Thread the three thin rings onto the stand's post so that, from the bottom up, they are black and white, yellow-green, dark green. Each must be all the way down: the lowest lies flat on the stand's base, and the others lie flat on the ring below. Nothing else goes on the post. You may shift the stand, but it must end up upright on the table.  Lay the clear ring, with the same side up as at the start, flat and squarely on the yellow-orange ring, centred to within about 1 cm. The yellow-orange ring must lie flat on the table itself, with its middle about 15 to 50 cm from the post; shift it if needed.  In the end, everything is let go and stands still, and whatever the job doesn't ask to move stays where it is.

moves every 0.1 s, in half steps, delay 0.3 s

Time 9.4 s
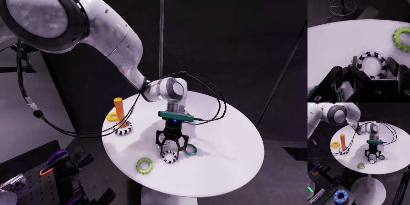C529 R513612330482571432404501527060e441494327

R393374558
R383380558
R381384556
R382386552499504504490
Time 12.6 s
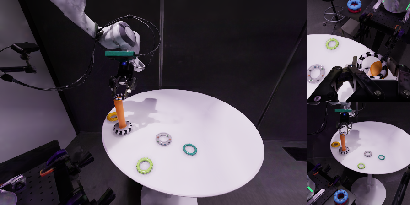C529 R457562373485570430403503524060e411466329

R481506507503504506490
R490504503
R496502501
hold
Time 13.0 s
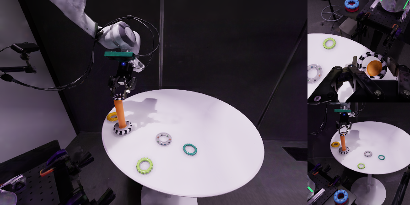C529 R455562374482570431404501526060e411466329

hold
hold
hold
hold
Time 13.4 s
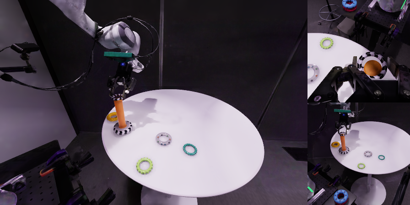C529 R454563374481570432404500527060e411466329

hold
hold
R495502505
R491502507
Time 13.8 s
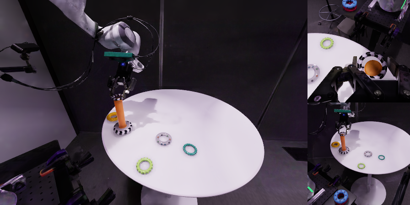C529 R454563374481570432404500527060e411466329

R491504507
R495506505
R498510502
R500516502
R500520500
R500520500
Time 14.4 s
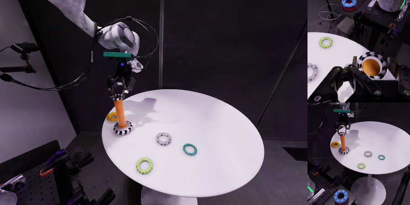C529 R453563375481571432404500527060e410466330

R500520500
R500520500
R502530502
R502538502
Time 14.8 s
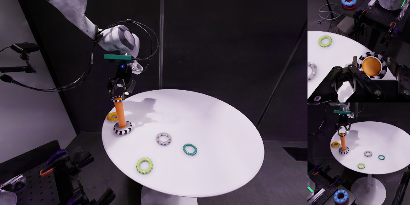C529 R453566375481570432404500526060e411467330

R502554502
R502568502
R502582502
R502592500
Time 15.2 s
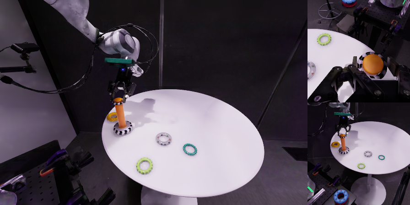C529 R453570375481571432404500526060e412468331

R502572500
R502574500
R502572502
R502566502
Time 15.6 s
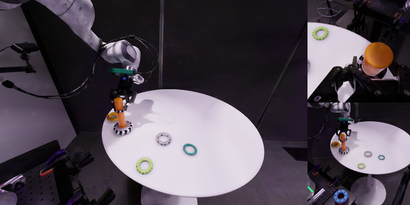C529 R453582375481571432404500527060e414472334

R502562502
R502554500
R502546502
R502536502
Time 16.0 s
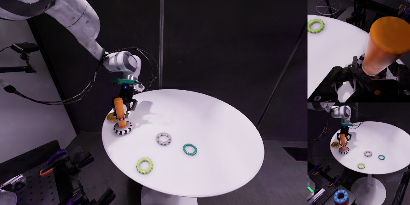C529 R453594375481571432404500527060e416477337

R503528504
R505520503
R505516503
R505516503
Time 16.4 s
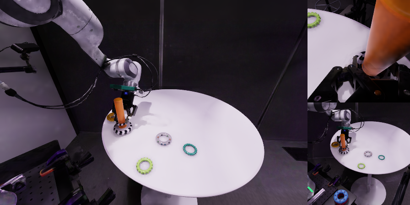C529 R453601375481570432404500527060e417480339

R505518505
R505520503
R505518503
R505512505
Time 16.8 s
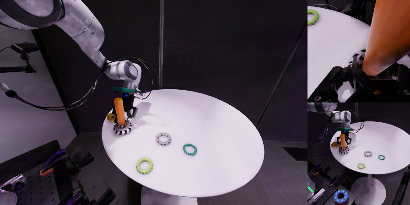C529 R452604375481570432404500527060e417482340

R505506505
R507502505
R507500507
R507500507
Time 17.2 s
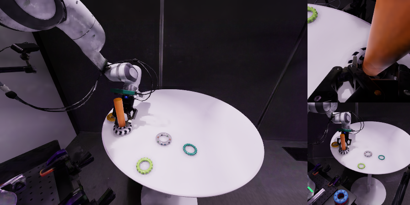C529 R452606374481570432404500527060e418483340

R507500505
R505500503
hold
hold
hold
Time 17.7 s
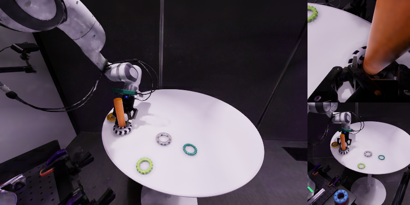C529 R453606375481571432404500527060e418483341

hold
hold
hold
hold
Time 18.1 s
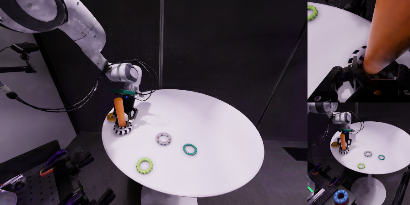C529 R453606375481571432404500527060e418483341

hold
hold
hold
hold
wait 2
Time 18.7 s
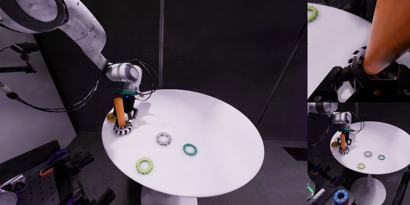C529 R453606375481570432404500527060e418484341

R500500500500500500524
R500500500500500500524
R500500500500500500524
R500500500500500500517
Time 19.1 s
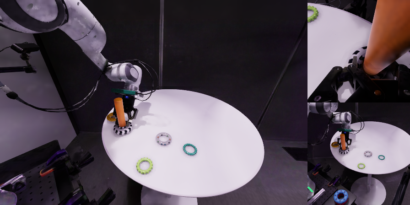C529 R453606375481570432404500527060e418484341

R504490516500500500506
R511482531
R524470553
R538464567
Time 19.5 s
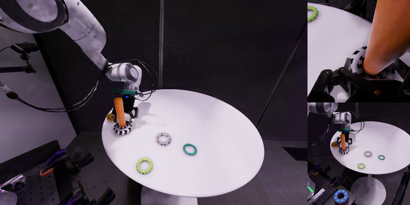C529 R453606375481570432404500527083e418484341

R538472563
R555482546
R571490532
R567496518
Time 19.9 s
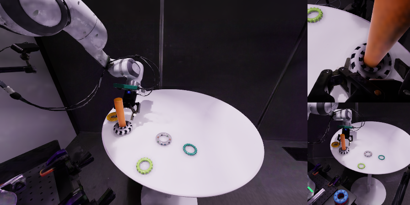C529 R456600381481570432404501528083e419486342

R576498495
R580500478
R580498466
R567496450
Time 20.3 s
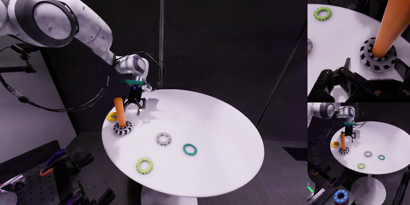C529 R465597385481570432404502529083e422492343

R555494435500494502500
R546494425502494502500
R527494439502494502500
R518492431504494501500
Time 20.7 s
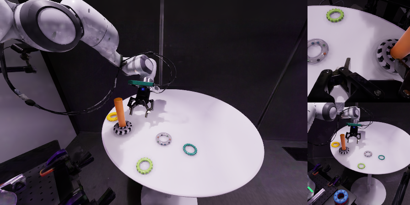C529 R476597379480570431404501530083e426495342

R513486421504492501500
R513486407504492501500
R506486420506492501500
R504486415506494501500
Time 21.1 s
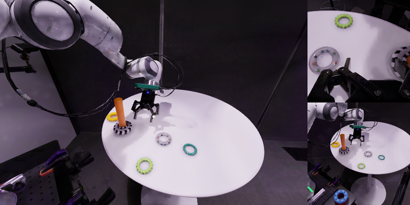C529 R482598370479569431405502530083e429493339

R503488411506494501500
R504490400506494501500
R500490419506494501500
R500492415507494503500
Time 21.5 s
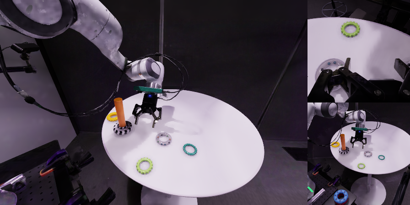C529 R485598359480569430405502530083e429486334

R499494411506494501500
R500498401506492501500
R498498417506494501500
R494502420506494501500
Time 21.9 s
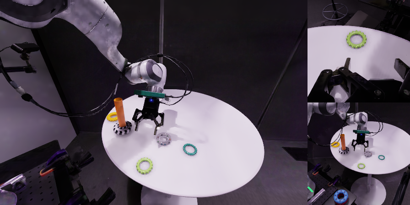C529 R487598347479569430405502530083e429480330

R493504426506494501500
R494506430508494501500
R495506436508494501500
R493500453508494501500
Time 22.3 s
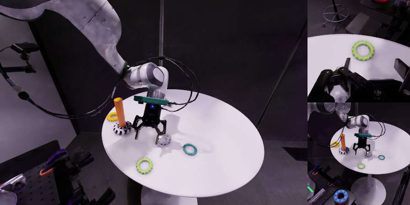C529 R489599335480568430404502530083e429477326

R491502465506494501500
R490506473506494501500
R491510477506494501500
R493512477506494501500
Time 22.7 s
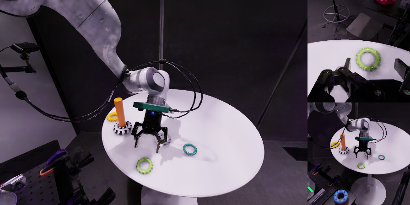C529 R489602328480568430404501529083e430475323

R495512477506496501500
R497512476506496499500
R497514478506496499500
R497512480506496499500
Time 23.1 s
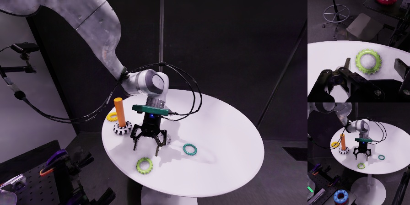C529 R488604326480568430404501529083e430475323

R497510482506496499500
R498506486506496499500
R498504488504496499500
R498502488
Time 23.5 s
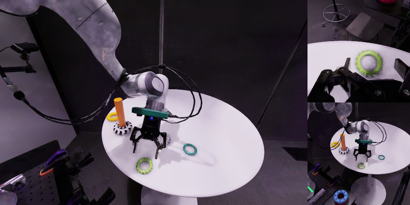C529 R488605324480569430404501529083e430475323

R498500488
R499500490
R497496492
R495490497
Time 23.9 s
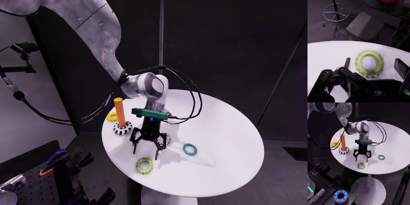C529 R488606324480569431404501528083e430475323

R496488501
R497490505
R498494502
hold
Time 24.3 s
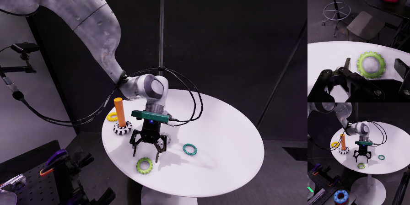C529 R488607322481570431404500527083e430474322

hold
R502504498
R502504500
R500504502
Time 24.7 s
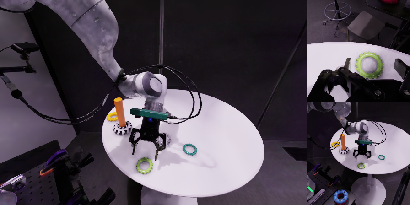C529 R487605322482570431404501527083e429473322

R500504502
R500504502
R500504502
R500504502
R500504502
R500516498
R499526496
R499534492
R499530492
R501528492
R503524492
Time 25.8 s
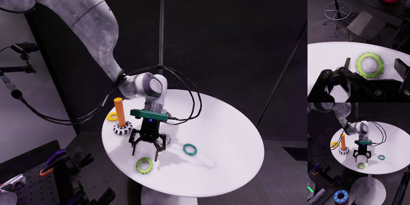C529 R487606322482570431404501526083e429473322

R503524492
R503524492
R503524490
R503522492
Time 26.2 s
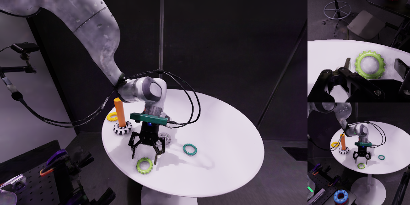C529 R487610321481570431403500526083e430475323

R503516492
R503510493
R505508495
R505506495
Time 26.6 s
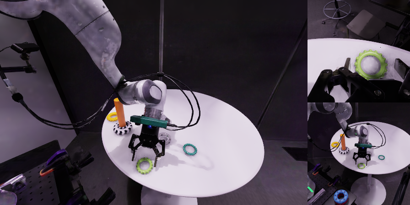C529 R487612321481570431403500526083e431476323

R505506495
R503506495
R504504497
R502504500
hold
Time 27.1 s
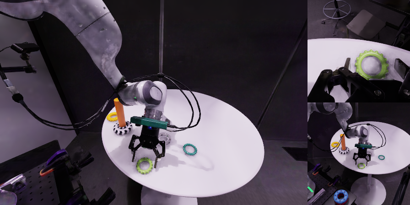C529 R487613320481570432404500526083e431476323

R503500504
R503498504
R503498504
R503498504
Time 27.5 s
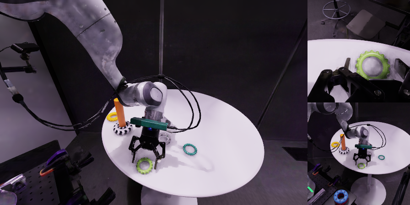C529 R487614320481570432404500527083e431477323

R501500504
hold
hold
hold
hold
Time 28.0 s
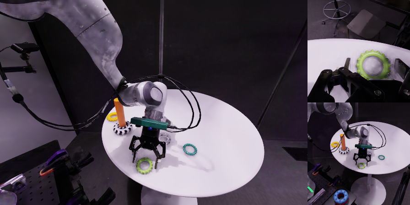C529 R487613320481570431404501527083e431477323

hold
R500498500500500502460
R500498500500500502460
R500498498500500502460
R500498498500500502460
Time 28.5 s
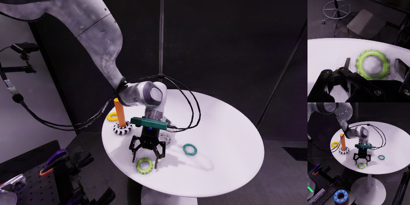C529 R487614320481570431404501527083e432477323

R498498498500500502460
R498498498500500502460
R496480501
R496462503
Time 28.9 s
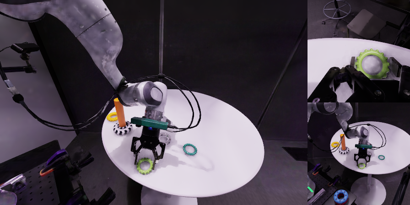C529 R487614320481570432404501527066e432477323

R486426518
R477394534502496500490
R460370558504494499490
R446358575504490499490
R434360585504488501490
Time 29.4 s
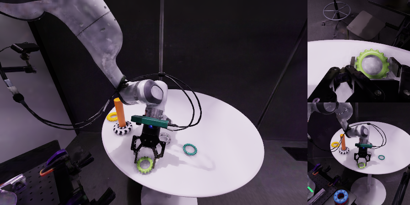C529 R487610321481570431404501528066e431475323

R424368588502488502490
R421374584504490501490
R421376582504492501490
R423378582505494503490
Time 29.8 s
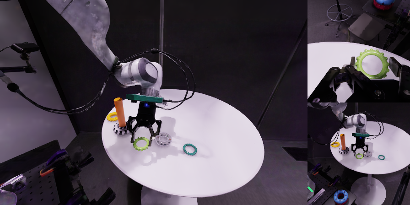C529 R483592332485570430403501523066e423467321

R424378586505496503490
R421390595507496503490
R416400605507496503490
R418426601505498503490
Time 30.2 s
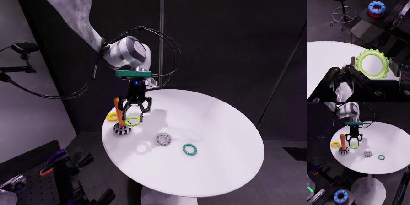C529 R475573345490569428401502515066e414461320

R421448596505500503490
R430466587505500503490
R448484562503502506490
R454502557503504506490
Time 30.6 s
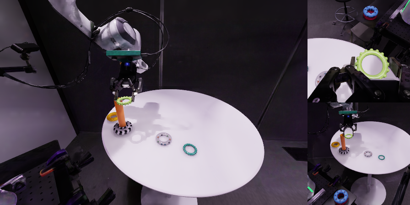C529 R465558359494569428401502510066e409458320

R456514555503506506490
R456520555503506506490
R460516546501506506490
R467522535501506506490
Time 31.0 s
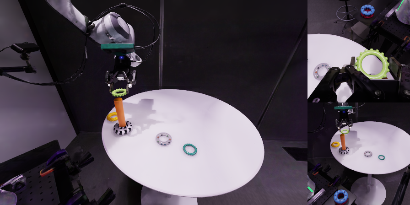C529 R459555368496570429400503508066e407459323

R472524526501506506490
R475526520503506506490
R474526518503506504490
R475526520505506503490
